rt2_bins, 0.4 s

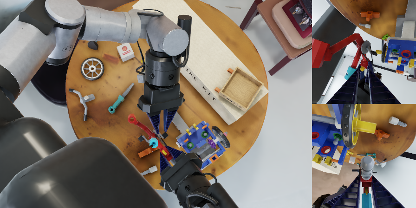R 218 -17 183, 15 65 -75, -98 0 -19, 22. L 248 36 219, -51 -51 -69, 85 -40 -34, 22. Camera 166 -33 1312, 11 12 -99, 74 -67 0

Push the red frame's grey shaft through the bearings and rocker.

0 124 128 126 137 170 95 255 128 128 128 128 128 128 202
